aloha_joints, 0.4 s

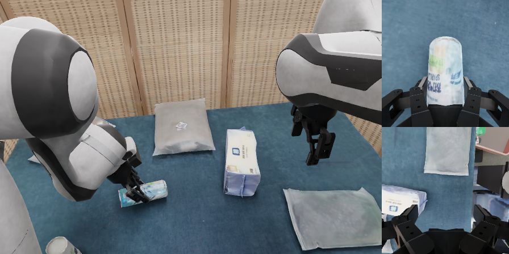R joints 1 -41 1 -153 0 112 46, 330 -241 315, 0 -1 -100, -100 -1 0, 85. L joints -16 14 12 -144 -58 145 75, 434 165 50, -1 -44 -90, -95 -26 14, 52. Camera -90 30 771, 75 -3 -66, -7 -100 -3
[-0.281, 0.245, 0.203, -2.511, -1.010, 2.536, 1.304, 0.61, 0.015, -0.716, 0.014, -2.668, 0.006, 1.954, 0.802, 1.00]

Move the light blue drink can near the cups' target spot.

[-0.394, 0.139, 0.223, -2.553, -0.730, 2.485, 0.660, 0.49, 0.015, -0.716, 0.014, -2.668, 0.006, 1.954, 0.802, 1.00]
